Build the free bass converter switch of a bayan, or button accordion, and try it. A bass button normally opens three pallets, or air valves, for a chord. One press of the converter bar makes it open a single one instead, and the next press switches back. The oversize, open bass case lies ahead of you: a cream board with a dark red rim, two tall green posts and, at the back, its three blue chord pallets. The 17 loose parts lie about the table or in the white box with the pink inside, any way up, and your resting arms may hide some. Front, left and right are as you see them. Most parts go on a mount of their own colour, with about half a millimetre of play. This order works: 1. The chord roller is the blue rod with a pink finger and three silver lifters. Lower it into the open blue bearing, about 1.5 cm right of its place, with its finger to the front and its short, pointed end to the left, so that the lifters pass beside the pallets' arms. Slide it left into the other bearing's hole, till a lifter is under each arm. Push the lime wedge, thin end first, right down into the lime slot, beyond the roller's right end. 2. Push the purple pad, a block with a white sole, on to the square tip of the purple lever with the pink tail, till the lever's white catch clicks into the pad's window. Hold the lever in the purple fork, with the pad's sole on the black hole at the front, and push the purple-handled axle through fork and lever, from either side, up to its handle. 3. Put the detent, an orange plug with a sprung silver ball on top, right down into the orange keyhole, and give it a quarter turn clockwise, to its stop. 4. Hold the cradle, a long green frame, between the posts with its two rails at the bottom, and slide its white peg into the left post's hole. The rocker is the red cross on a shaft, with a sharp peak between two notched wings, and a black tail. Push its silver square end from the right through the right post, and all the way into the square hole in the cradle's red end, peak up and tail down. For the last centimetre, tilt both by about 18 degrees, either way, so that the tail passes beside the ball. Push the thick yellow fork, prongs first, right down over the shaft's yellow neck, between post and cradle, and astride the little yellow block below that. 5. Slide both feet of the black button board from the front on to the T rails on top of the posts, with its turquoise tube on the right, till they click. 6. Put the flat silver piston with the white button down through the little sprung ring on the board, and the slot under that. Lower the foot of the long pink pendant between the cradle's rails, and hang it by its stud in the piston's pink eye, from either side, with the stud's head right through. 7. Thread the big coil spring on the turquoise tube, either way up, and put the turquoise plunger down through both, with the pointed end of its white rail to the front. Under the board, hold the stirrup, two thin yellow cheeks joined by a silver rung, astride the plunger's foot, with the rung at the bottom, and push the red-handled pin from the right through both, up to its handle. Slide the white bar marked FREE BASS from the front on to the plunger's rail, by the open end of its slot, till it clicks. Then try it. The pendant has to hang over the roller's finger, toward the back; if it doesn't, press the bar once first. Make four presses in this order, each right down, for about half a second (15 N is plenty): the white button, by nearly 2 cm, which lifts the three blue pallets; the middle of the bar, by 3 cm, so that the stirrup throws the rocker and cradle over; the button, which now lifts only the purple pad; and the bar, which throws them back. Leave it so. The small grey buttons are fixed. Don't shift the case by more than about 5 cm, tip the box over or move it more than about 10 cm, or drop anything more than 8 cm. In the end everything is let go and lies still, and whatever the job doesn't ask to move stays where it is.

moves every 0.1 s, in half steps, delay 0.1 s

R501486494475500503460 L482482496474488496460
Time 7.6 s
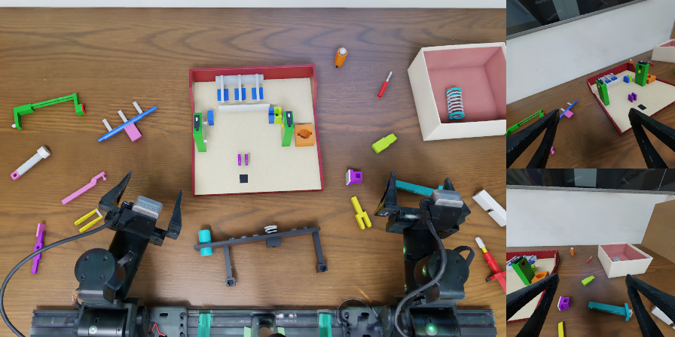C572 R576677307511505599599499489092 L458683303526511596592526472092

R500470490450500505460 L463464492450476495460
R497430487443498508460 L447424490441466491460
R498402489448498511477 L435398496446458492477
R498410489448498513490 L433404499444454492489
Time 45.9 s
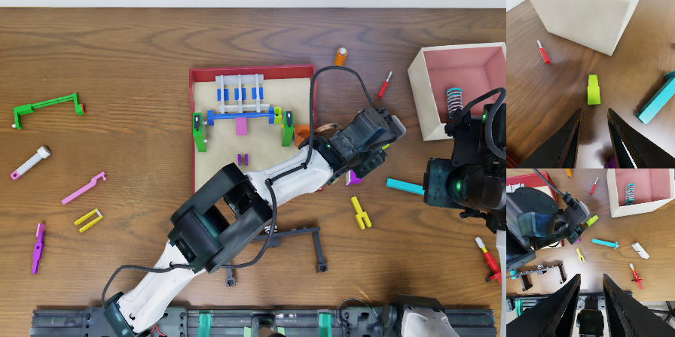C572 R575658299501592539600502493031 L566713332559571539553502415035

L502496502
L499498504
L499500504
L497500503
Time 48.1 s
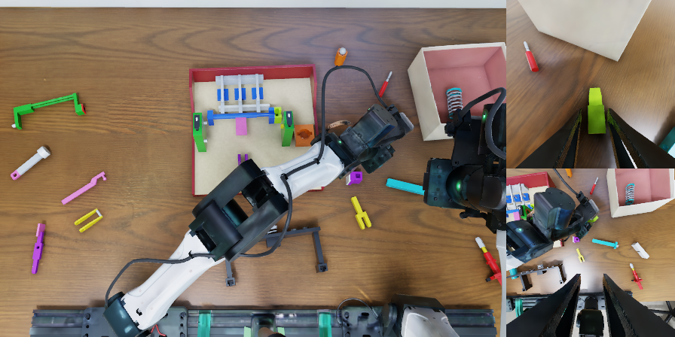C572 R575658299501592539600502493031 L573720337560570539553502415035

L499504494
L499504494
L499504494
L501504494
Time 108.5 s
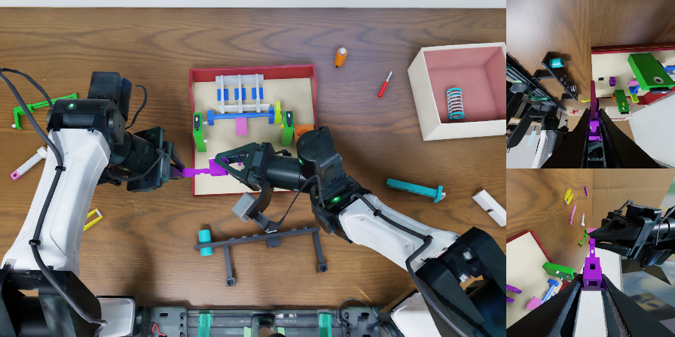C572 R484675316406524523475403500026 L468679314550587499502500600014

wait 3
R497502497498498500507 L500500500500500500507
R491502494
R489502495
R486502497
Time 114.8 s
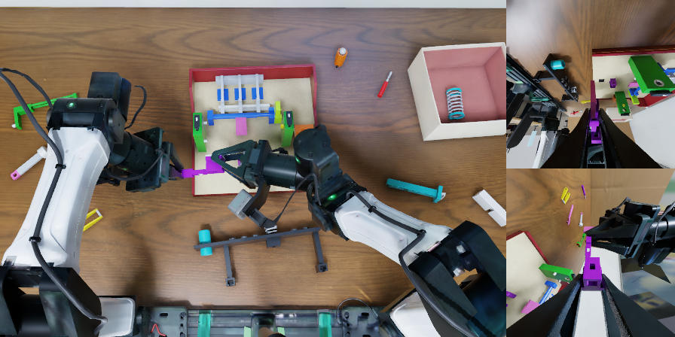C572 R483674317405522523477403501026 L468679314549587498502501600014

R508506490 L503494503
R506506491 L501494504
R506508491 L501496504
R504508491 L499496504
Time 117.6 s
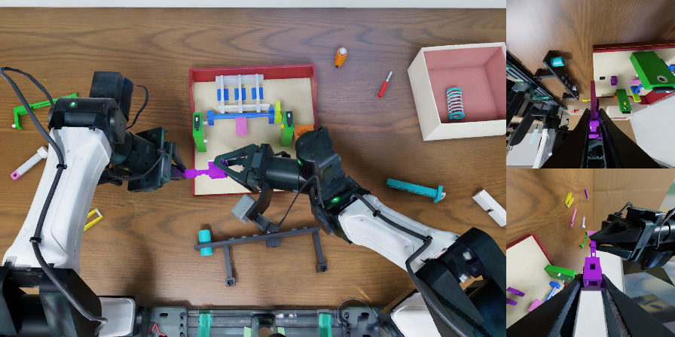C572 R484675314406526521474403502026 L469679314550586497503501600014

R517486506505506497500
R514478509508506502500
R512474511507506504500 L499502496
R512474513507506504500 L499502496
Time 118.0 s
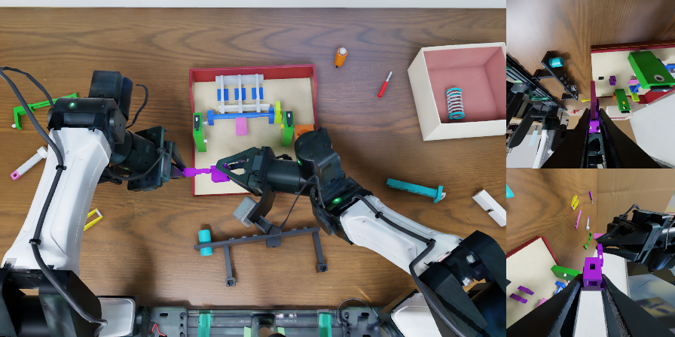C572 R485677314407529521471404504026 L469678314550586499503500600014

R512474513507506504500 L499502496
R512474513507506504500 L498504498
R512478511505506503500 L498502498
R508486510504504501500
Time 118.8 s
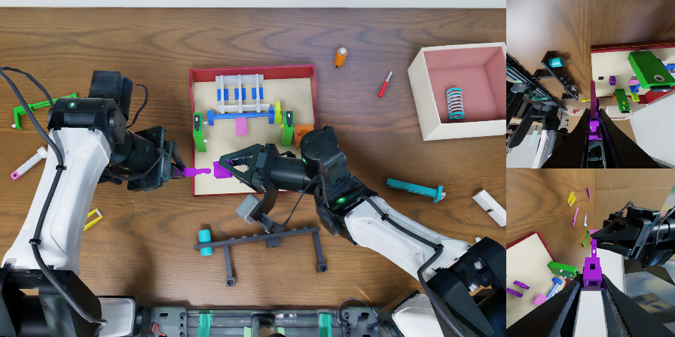C572 R486675314406527523473404502026 L469678314550586499503500600014

R499496504
R499496504
R499496504
R499496504
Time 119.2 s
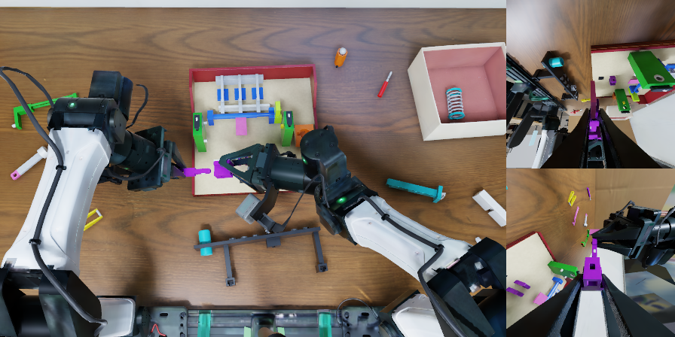C572 R486675315407528523472404503026 L469678314550586499503500600014

R500496502
R500496502
R500496502
R493496503503500503500
R487498501503498505500
R485500501503498505500
R484512498
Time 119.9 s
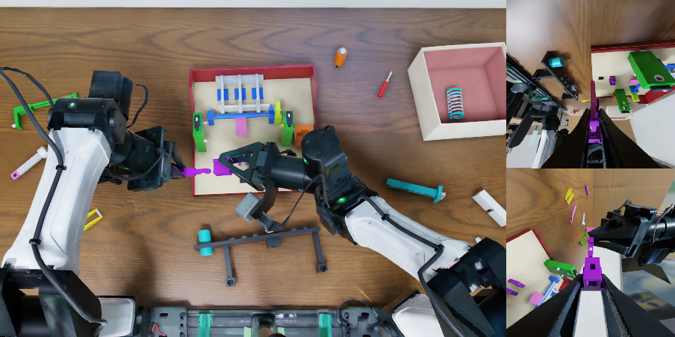C572 R486673315406525524474403499026 L469678314550586499503500600014

R486518497
R488520497494498499500
R489516495
R489516495
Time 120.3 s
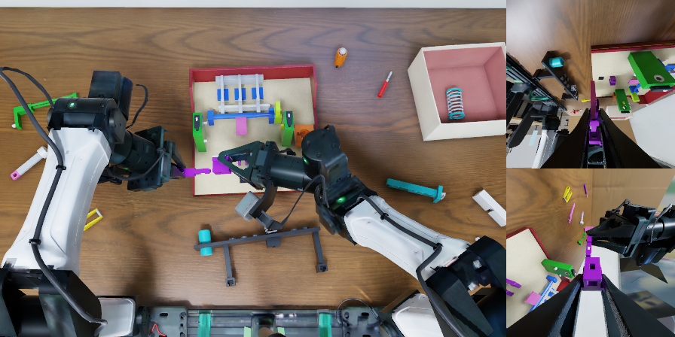C572 R486672316406524525475403499026 L469678314550586499503500600014

R489516495
R489516495
R491512496
R493506496
R496502499
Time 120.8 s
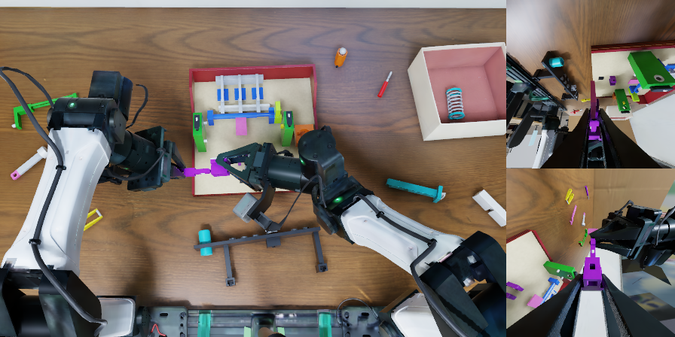C572 R485674315406525523474403500026 L469678314550586499503500600014

hold
hold
hold
hold
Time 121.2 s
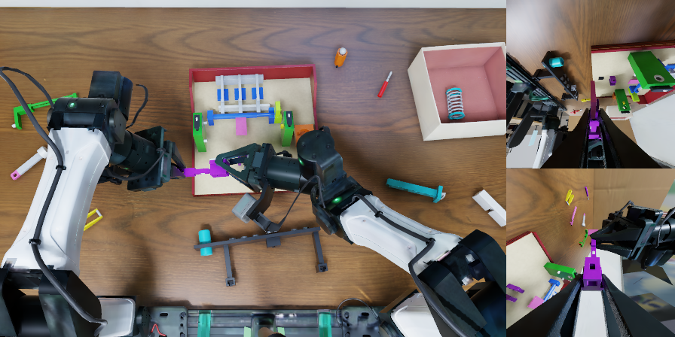C572 R484675315406525523474403501026 L469678314550586499503500600014

R498498502
R495500503500502500500
R493500503
R491500502
R491500502
R491500502
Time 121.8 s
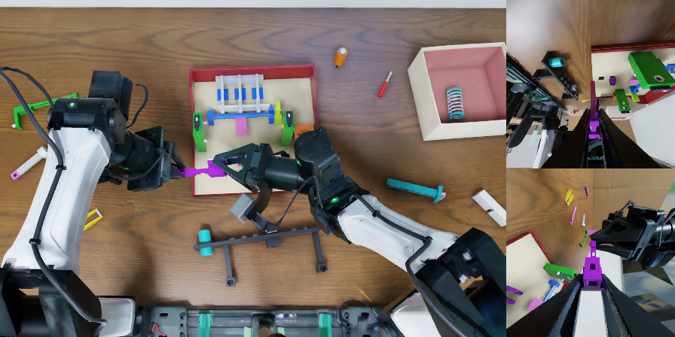C572 R483675315406525523474403501026 L469678314550586498503500600014

R492502500
R490502500
R494502501
hold
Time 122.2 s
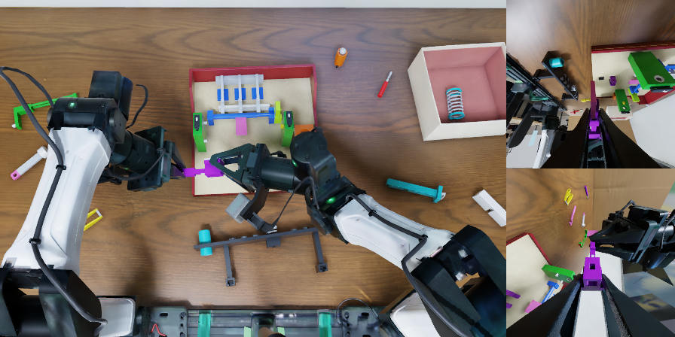C572 R482675315406525524474403501026 L469678314550586498503500600014

hold
hold
R494502501
R487502501
R484504500
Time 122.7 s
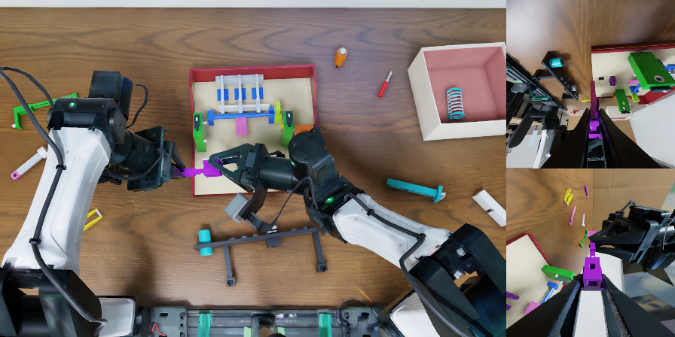C572 R481675315406525524474403501026 L469678314550587498503500600014

R482504500
R482504500 L504500499
R482504500 L506498499
R487502501 L506498499
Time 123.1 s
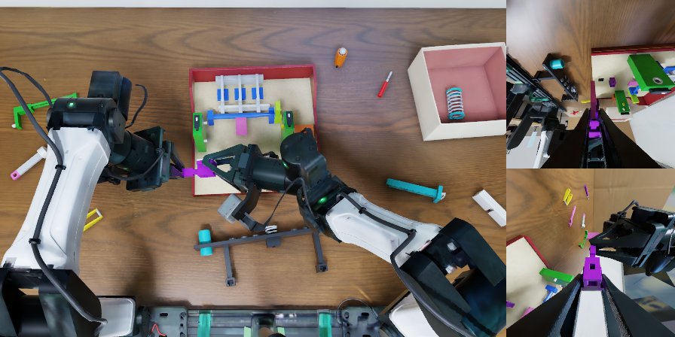C572 R478676315406525524474403501026 L468679314549587498502500600014

R487502501 L506498499
R485502501 L504498499
R487502501 L504500501
R494502501
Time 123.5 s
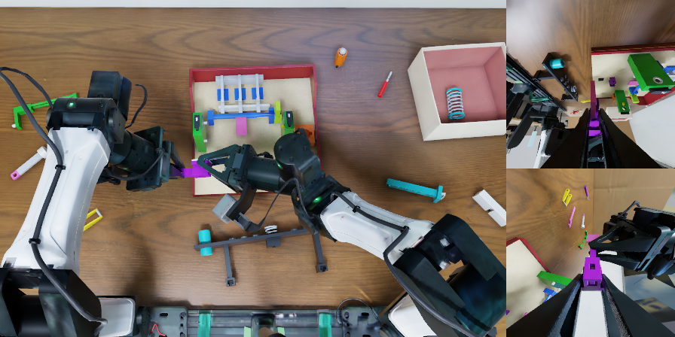C572 R476677315406525523474403501026 L468679314549587499502500600014

R496500499 L504498499
L504498499
L504498499
L504498499
L504498499
L504498499
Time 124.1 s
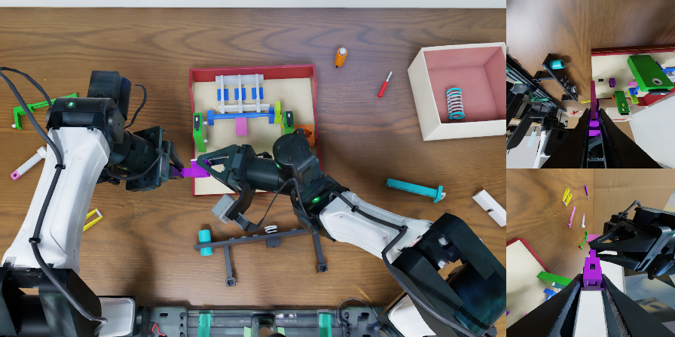C572 R476677316406525524474403501026 L468679314549587498502501600014

L504498499
L504498499
L504498499
L504498499
L504498499
L504498499
R503498503 L504498499
R509498504500502502500 L504498499
R511496505 L504498499
R518496504 L504498499
R521494505 L504498499
R521494505 L504498499
R520494502 L504498499
R518496502 L504498499
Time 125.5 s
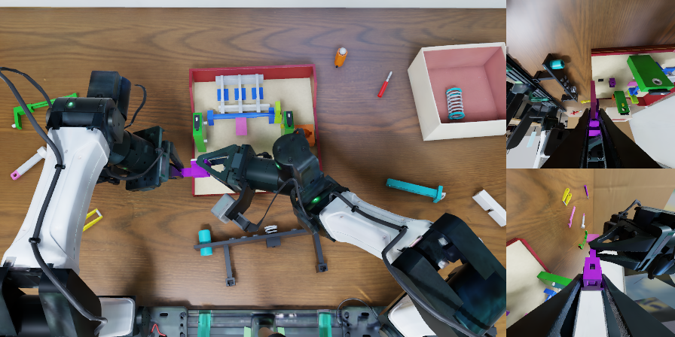C572 R476677316406525524474403501026 L468679314549587498502501600014

R518496502
R518496502
R518496502
R516498500
R513500499
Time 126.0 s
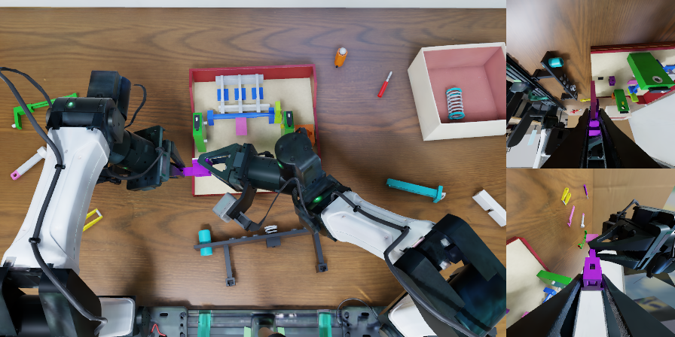C572 R477676316406525524475403501026 L469678315551586499502500600014

R510502500 L494504499
R508504502 L492504498
R506504501 L492504500501500506500
R504504501 L490504500501500506500
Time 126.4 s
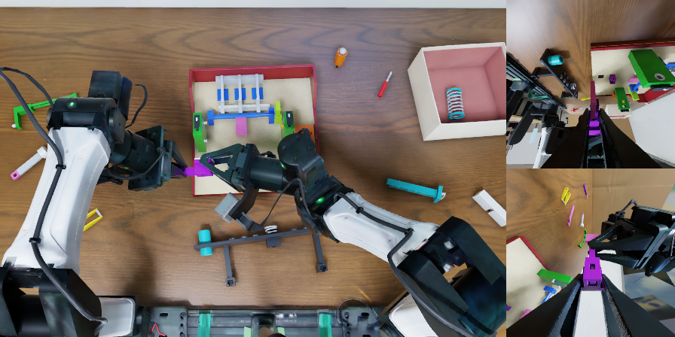C572 R478676316406524524475403501026 L469678314552585498503500600014

R504504501 L490504500501498506500
R504504501 L490504500501498506500
R504504501 L490504500501498506500
R502504502 L490504500501498506500
R502504502 L490504500501498506500
R502504502 L490504500
R502504502 L490504500
R502504502 L491504502
R502504502 L491504502
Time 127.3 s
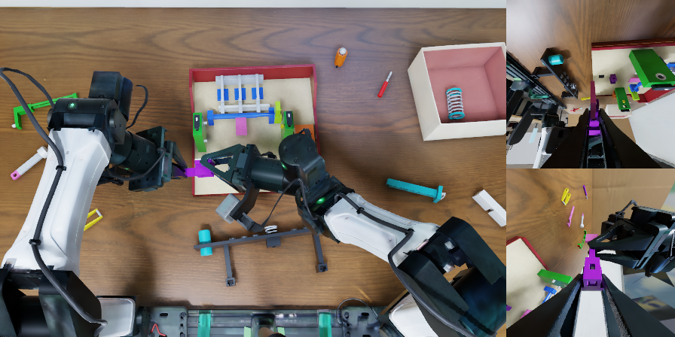C572 R478676315406524524475403501026 L470678314552585498502500600014

L492504500
L494504501
L498502502
hold
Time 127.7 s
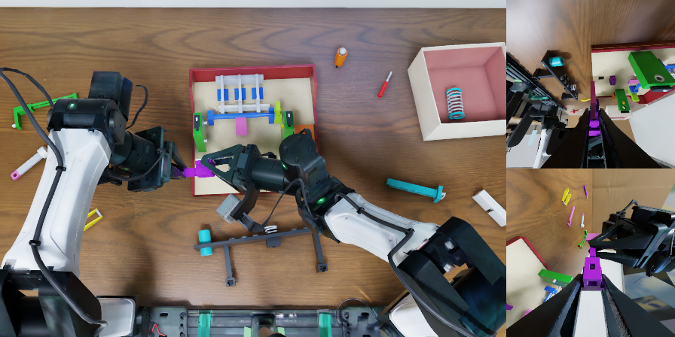C572 R478676315406524524475403501026 L469678314550586499502500600014

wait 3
R492500498
R486502497502498500500
R482504496
R482504496
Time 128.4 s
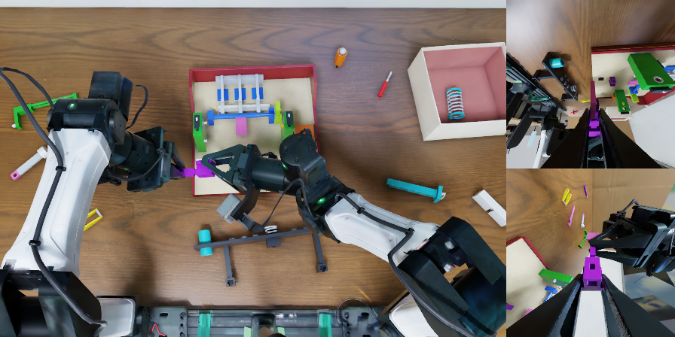C572 R478676315406524524475403501026 L468679314550587499502500600014

R479504495
R474504496502498502500
R474506498
R478504497
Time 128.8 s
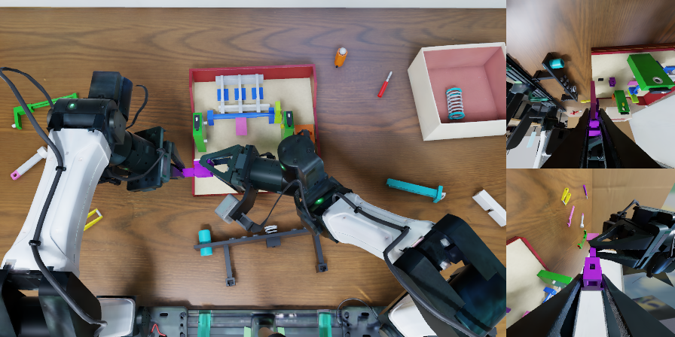C572 R477677315406523524476403500026 L468679314549587499502500600014

R482504498
R482502498
R482502498
R482502498
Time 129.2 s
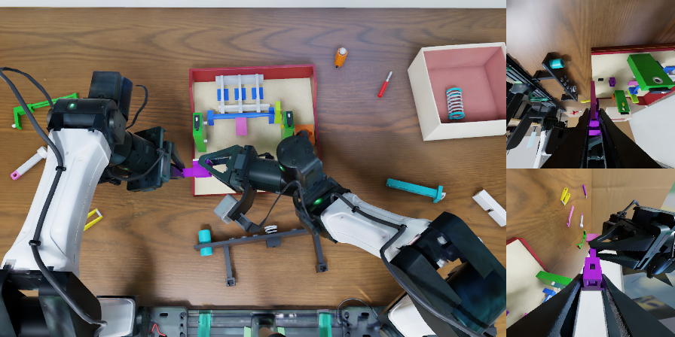C572 R476677315406523524476403500026 L468679314549587499502500600014

R484502498
R488500497 L506498499
R493498496 L508496500499502494500
R495498497 L511496498499502494500
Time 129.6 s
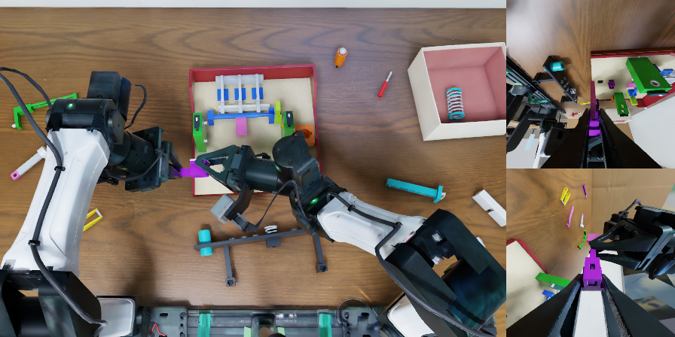C572 R475677316406523524476403501026 L467679314547588499501500600014

R495498497 L510496500499502494500
R495496497 L510496500499502494500
R495496497 L510496500499502494500
R495496497 L511494498499502494500
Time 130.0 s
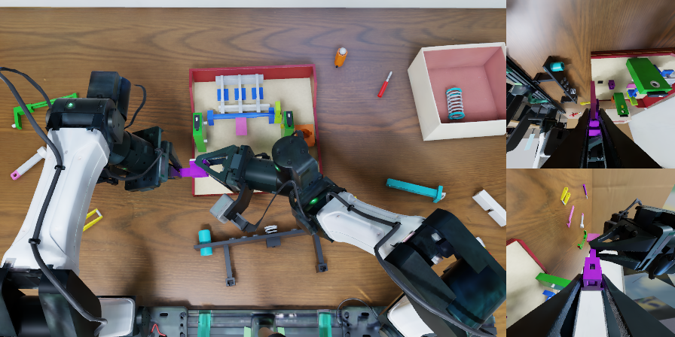C572 R475678316406523524476403501026 L467679314547588499501500600014

R495496497 L511494498501502494500
R495496495 L511494498501502494500
R497496495 L511494498499502494500
R497496495 L511494498499502494500
R502494498 L511494498501502494500
R508492500 L511494498501502494500
R514492501 L511494498
R514492501 L511494498
R520490502 L511494498
R526490502 L511494498
R527490500 L508496500
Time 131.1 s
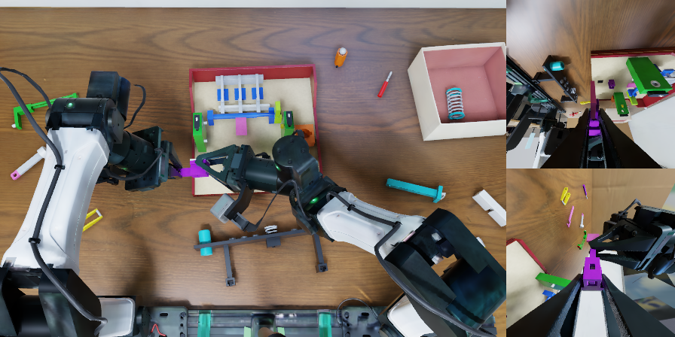C572 R475677316406523524476403501026 L467679315548587499501501600014

R523492499 L504496499
R521494498
R521494498
R519494498
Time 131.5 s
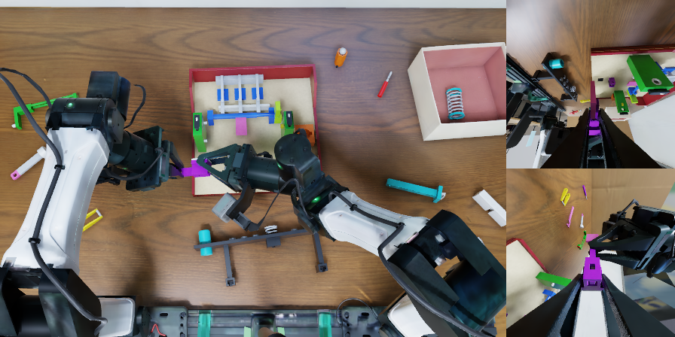C572 R476677316406523523476403501026 L468679314550587499501501600014

R519496498
R517498498
R513500499 L496502501
R508500500 L492502500
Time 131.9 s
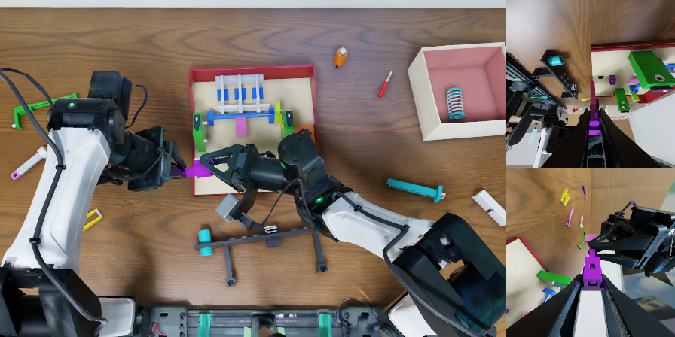C572 R477676316406523523476403501026 L469678314552585498502500600014

R506502501 L489504502501498506500
R504502501 L487504501501498506500
R504502501 L487504501501498506500
R504502501 L487504501501498506500
R504502501 L487504501501498506500
L487504501501498506500
L487504501501498506500
L489506502501498506500
R502504500 L489506502501498506500
R502504500 L489506502499498506500
R502504500 L490506500499498506500
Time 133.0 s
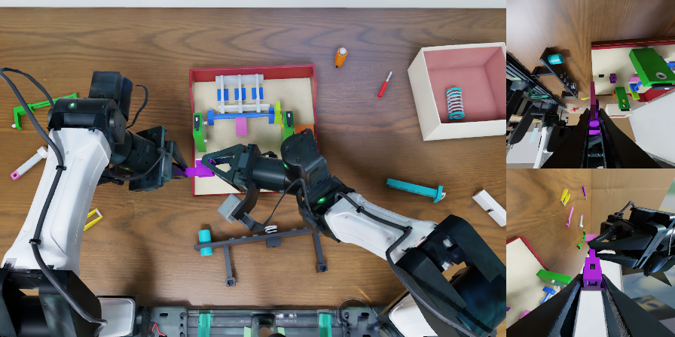C572 R478676315405523523477403500026 L470678314552585499503500600014

L494504501
L496504501
hold
hold
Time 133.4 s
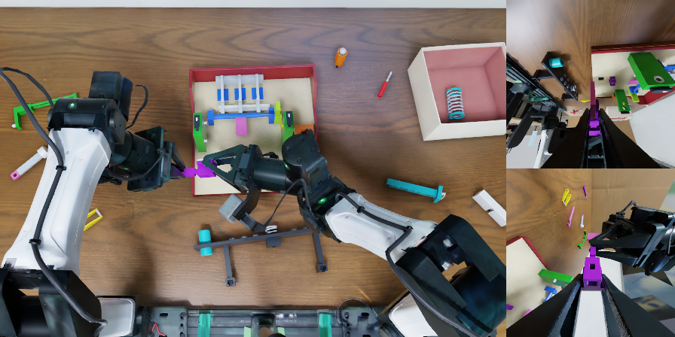C572 R479677315406523523476403501026 L469679314550587499503500600014

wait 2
R490500498
R482500496
R482502496
R478502497500500502500
R474504498
R474504498
R472506498499498504500
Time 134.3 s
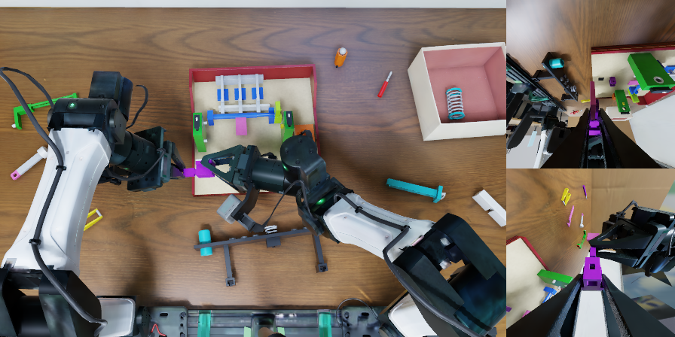C572 R478677315406523524477403500026 L468679314550587499502500600014

R470506497
R472506498
R476504497
R478504497
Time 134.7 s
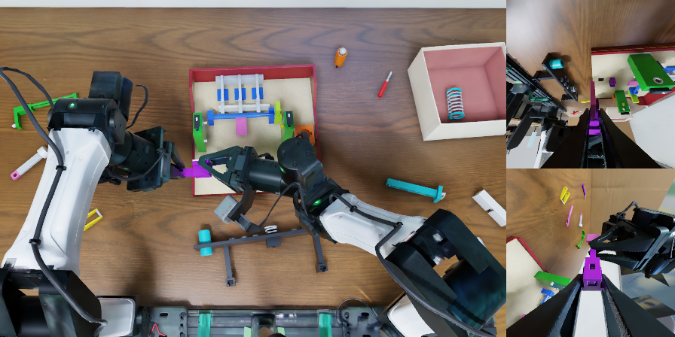C572 R477677315405521524478403498026 L468679314549587499502500600014

R478504497
R478504497
R478504497
R482502498 L506496499
R486500497 L508496500
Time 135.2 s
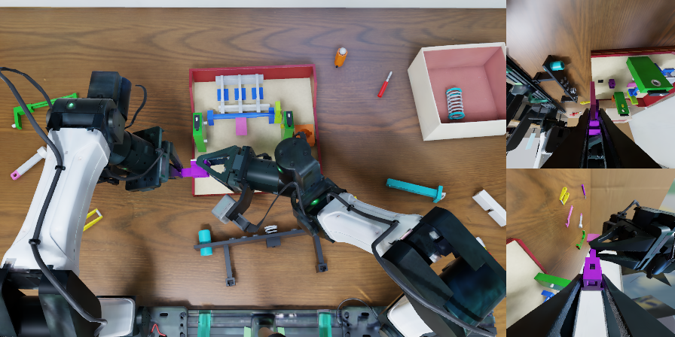C572 R475678316405521524478402500026 L467679314548588499502500600014

R489498495 L511494498499502494500
R491498496 L513494499499502494500
R493498496 L515494499499502494500
R493498496 L515494499500502492500
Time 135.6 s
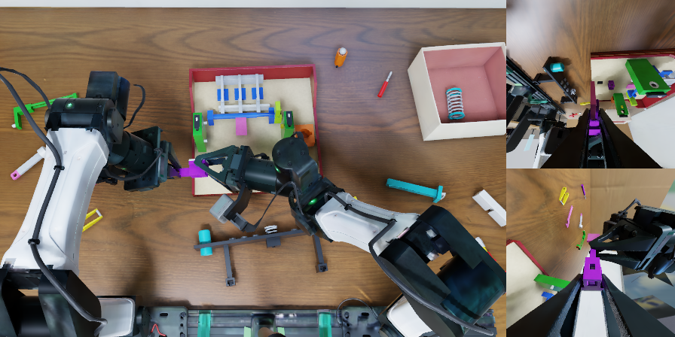C572 R475678316405521524478402501026 L466679315547588499501500600014

R493498494 L515494499500502492500
R493498494 L515494499500502492500
R495498495 L515494497500502492500
R495498495 L515494497500502492500
R495498495 L515494499500502492500
R495498495 L515494499500502492500
R495498495 L515494499500502492500
R502496498 L515494499499502494500
R508496500500500500500 L515494499499502494500
R510494500 L515494499499502494500
R516494500 L515494499500502492500
R520492500 L515494499500502492500
R521492498 L513494499499502494500
R525492499 L513494499501502494500
R529492498 L511496498
R527492498 L509496498
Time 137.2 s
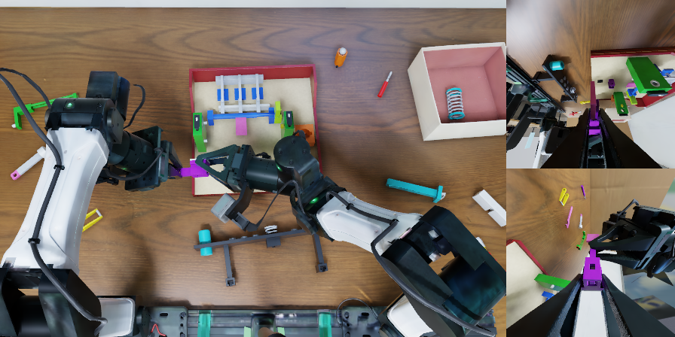C572 R475678316405521523478402501026 L467679315549587499501500600014

R523494497 L504498499
R521496497
R519496498
R519496498
R519496498
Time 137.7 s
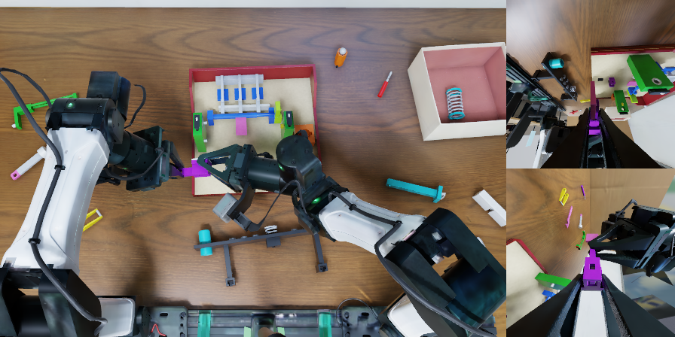C572 R476677316405521523478402501026 L468679314550587499501501600014

R516498500
R512500501 L494502501
R508500500 L490504500
R506502501 L488504499501500506500
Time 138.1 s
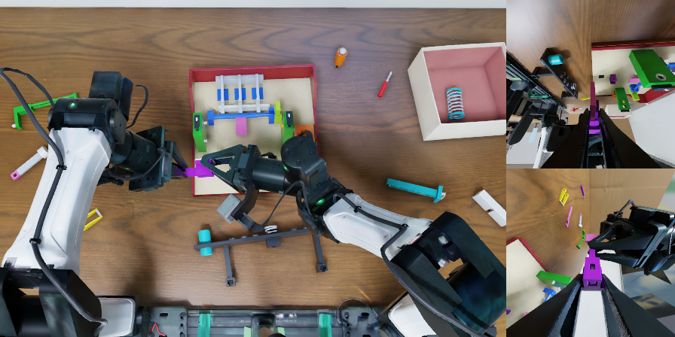C572 R478676316405521524478402501026 L470678314552585498502501600014

R504502501 L488506499500500508500
R504504501 L487506501500500508500
R504502501 L487506501500500508500
R502504500 L487506501500500508500
L487504501501500506500
L487504501501498506500
L487504501501498506500
L487504501501498506500
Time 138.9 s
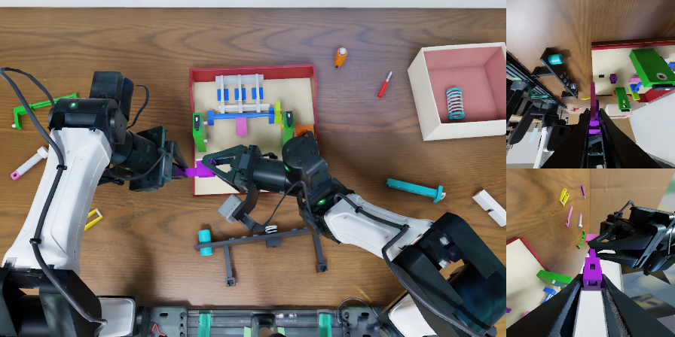C572 R478676315405521524478402500026 L470678314552585498503501600014

L489504502
L491502502
L494502501
L496502501
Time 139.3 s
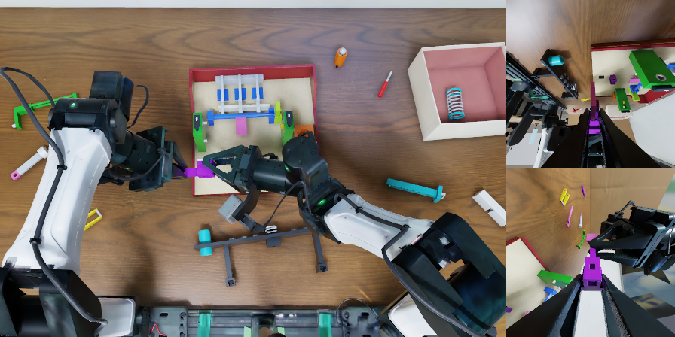C572 R478677315405521524478402501026 L469678314551586498503501600014

R500500502500500500490 L500500500500500500490
L509496498499502494490
L511494498499502494490
L511494498499500494490
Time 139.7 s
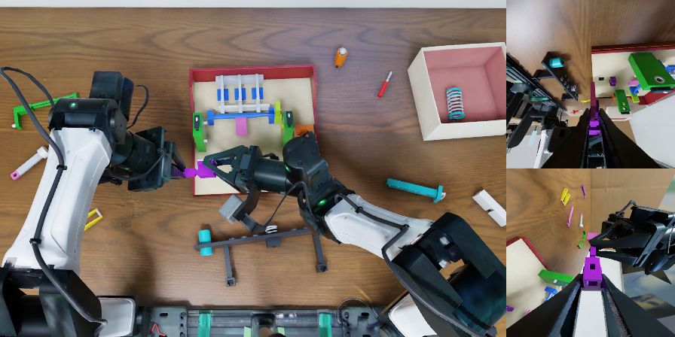C572 R479677315405522524478402501026 L469679314550587498503500600013

L510496500499500494490
L508496500499500494490
L508494500499500494490
L511494498499500494490
L510494500499500494490
L508496500
L508496500
L508496500
L508496500
L506496499
L504496499
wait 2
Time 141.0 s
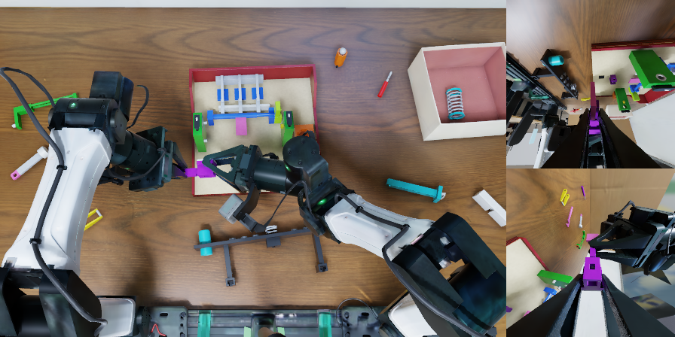C572 R479676315405521523478402500026 L470678314552586498503500600013

hold
hold
hold
L500500500500500502515
L500500500500500502515
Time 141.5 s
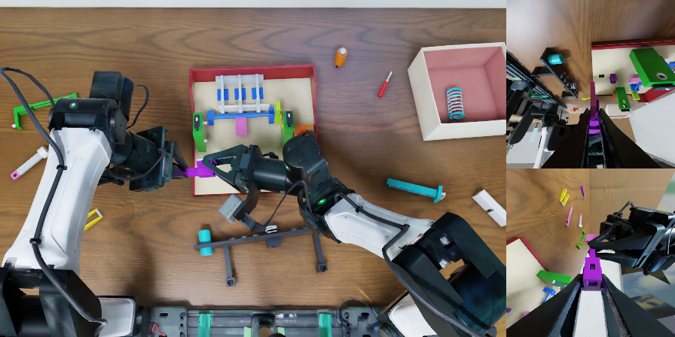C572 R478676315405521523478402500026 L470678314553585498503501600015

L498502502502500502511
L493504503
L493504503
L494504501
